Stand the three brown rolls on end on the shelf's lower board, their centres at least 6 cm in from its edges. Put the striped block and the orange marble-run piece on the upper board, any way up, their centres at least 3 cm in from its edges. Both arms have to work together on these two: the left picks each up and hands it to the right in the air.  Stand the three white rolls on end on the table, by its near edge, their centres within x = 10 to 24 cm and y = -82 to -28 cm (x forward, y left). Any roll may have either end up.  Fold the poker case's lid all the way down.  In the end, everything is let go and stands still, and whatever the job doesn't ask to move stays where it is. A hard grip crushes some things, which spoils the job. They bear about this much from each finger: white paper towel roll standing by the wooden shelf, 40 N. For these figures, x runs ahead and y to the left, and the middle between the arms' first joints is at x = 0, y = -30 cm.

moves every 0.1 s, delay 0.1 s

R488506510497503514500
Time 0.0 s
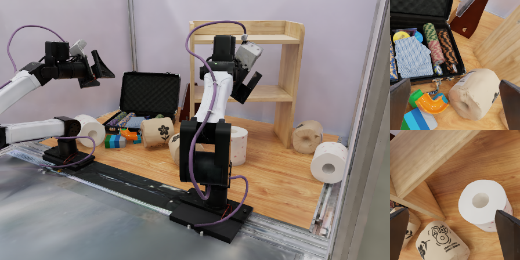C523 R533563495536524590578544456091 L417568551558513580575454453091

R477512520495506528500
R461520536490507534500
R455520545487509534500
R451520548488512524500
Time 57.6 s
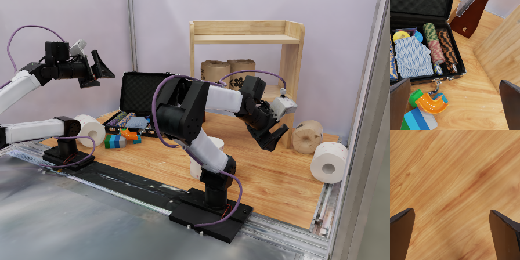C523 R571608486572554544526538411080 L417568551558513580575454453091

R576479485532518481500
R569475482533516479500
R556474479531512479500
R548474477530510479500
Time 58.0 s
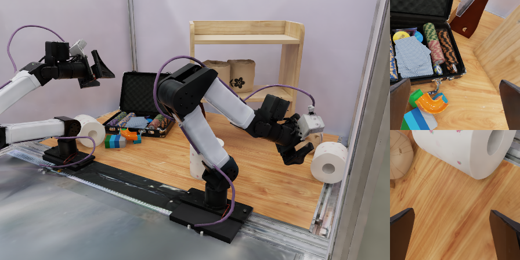C523 R590612478584541535510551415080 L417568551558513580575454453091

R535479475527507482500
R527484474525506484500
R523484494520502484500
R525483514515498484500
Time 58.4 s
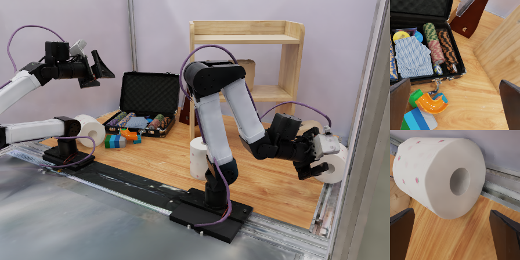C523 R601615466592528528503566425080 L417568551558513580575454453091

R519477522511496485500
R514470518509496486500
R513462510508499485500
R512466507506499488500
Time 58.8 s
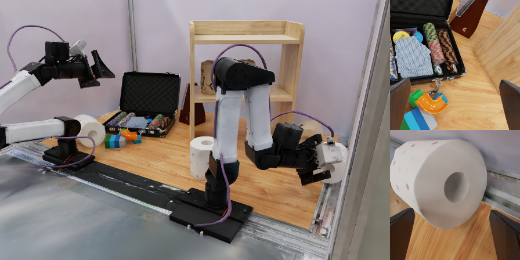C523 R604618469592523531506571430080 L417568551558513580575454453091

R509473506505499491500
R508477505505499492500
R506480505504499493500
R504485503503499495500
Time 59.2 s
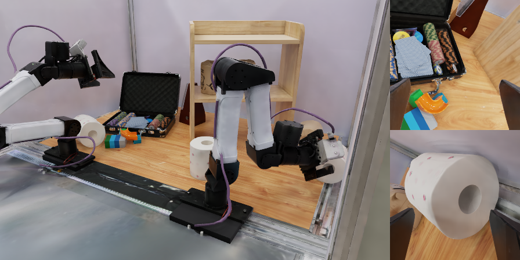C523 R606613470593516532511572432080 L417568551558513580575454453091

R501492502
R500497501
hold
R499503500
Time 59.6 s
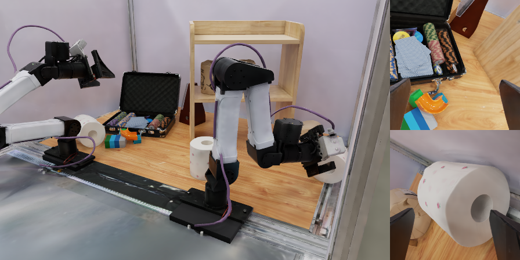C523 R607610471594511533514574434080 L417568551558513580575454453091

R499503500
R500503499
R500503499
R500503499
R500503499
R500503499
R500503499
R500503499
R500503499
R500503499
R500503500
R500503500
R499503500
R504499503500501498500
R508496506500501496500
R510501509500501497500
R510503511500500497500
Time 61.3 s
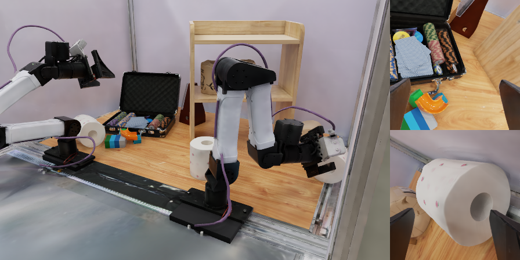C523 R608612472593513534514573434080 L417568551558513580575454453091

R510505511
R510506510500501498500
R510503510
R510499510501502497500
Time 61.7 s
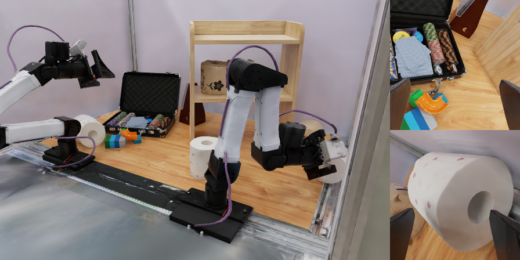C523 R609616476592515535513573433080 L417568551558513580575454453091

R510498510501502498500
R509500510
R509500510
R508504510
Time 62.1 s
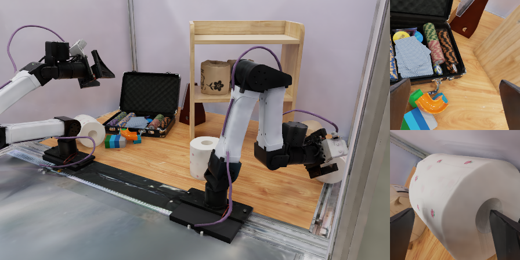C523 R612617480592515536514573433080 L417568551558513580575454453091

R505501507
R504498503
R504497501501502498483
R504499501500502499483
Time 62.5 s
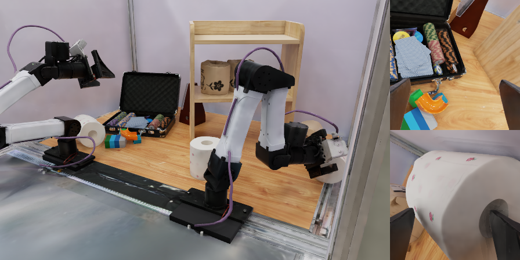C523 R613618482592515536514573433076 L417568551558513580575454453091

R505498503501502499471
R504499504501501499482
R503501503501501500460
R502503501500502500460
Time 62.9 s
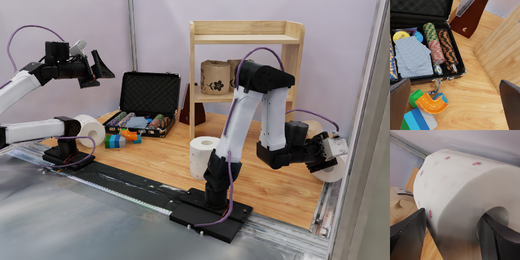C523 R614617483592513536515573434051 L417568551558513580575454453091

R502504498500503501460
R502507495499504501460
R503508494498504502460
R503508494498504501460
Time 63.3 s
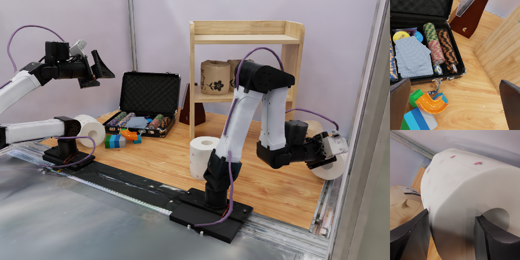C523 R614616484592512538517575436042 L417568551558513580575454453091

R502508494498504502460
R487518488494504510490
R472528483490504518490
R467515483490504517490
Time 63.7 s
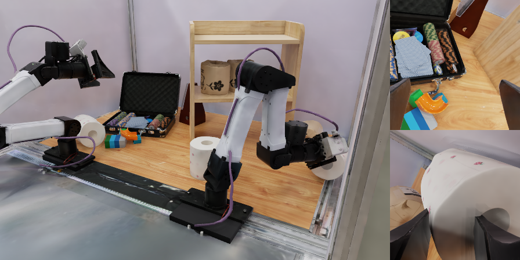C523 R613615484592513537516574435042 L417568551558513580575454453091

R463503485492503514490
R470483491495501508490
R477466499498499502461
R479453503501497497464
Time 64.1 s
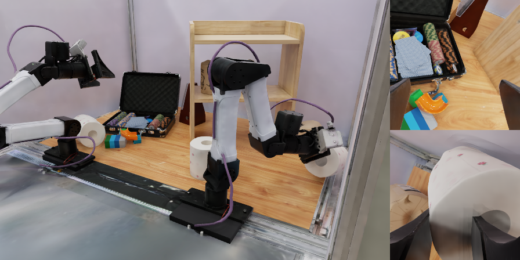C523 R607610480593521531507572431037 L417568551558513580575454453091

R480441506504496492466
R486451508504496492467
R492464509504496493468
R497477509503496495468
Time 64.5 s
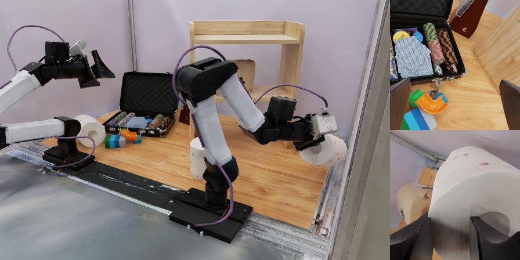C523 R602599479593519531508572431033 L417568551558513580575454453091

R499483509503496496490
R499480509504496494490
R500475510505495492490
R501474510505496492490
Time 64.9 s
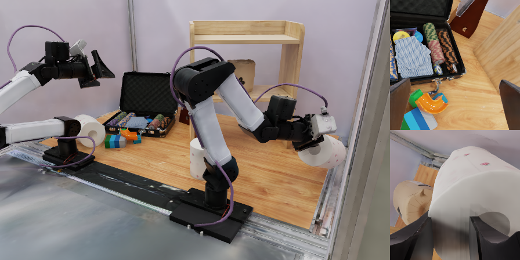C523 R601601479593522530506571430033 L417568551558513580575454453091

R501475508505496492490
R501478507505497493490
R500485505503497495490
R500493503502498498490
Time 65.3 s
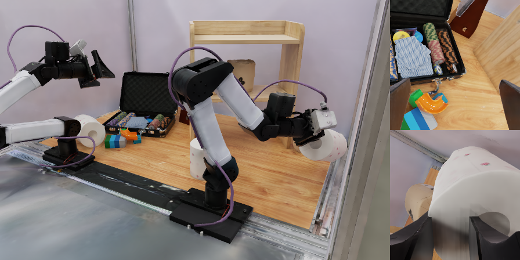C523 R602596481593515533512573432033 L417568551558513580575454453091

R499500501
R500502499
R500503498
R500503498
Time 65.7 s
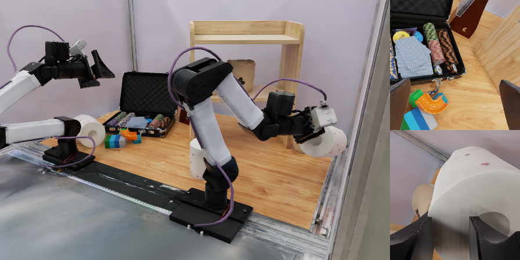C523 R602594482593513535514573434033 L417568551558513580575454453091

R500503498
R500503498
R500503498
R500503498
R500503499
R500503499
R500503499
R500503499
R500503499
R500503499
R484527498486498512490
R469551497472496524490
R456549499466492528490
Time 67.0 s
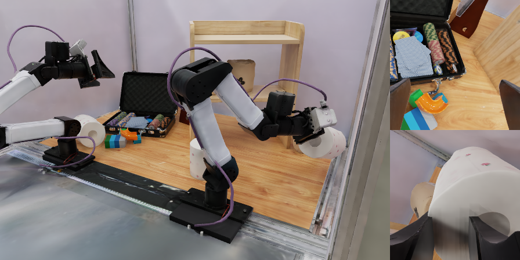C523 R600596482592518535512572432032 L417568551558513580575454453091

R451538501464489526490
R446528496464487524490
R441523491463485522490
R434521487463483523490
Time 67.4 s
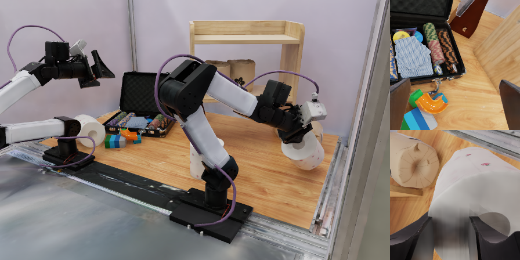C523 R588601485581545538509554417032 L417568551558513580575454453091

R428520483462481523490
R424519479461479523490
R422518475460477523490
R425515473460476521490
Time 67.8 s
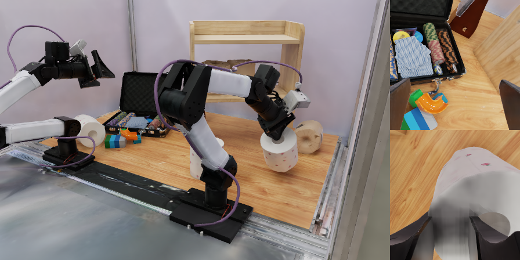C523 R566600487560570538522531408032 L417568551558513580575454453091

R430511472461475518490
R445510478465477512490
R458508484469479507490
R477522488478487503490
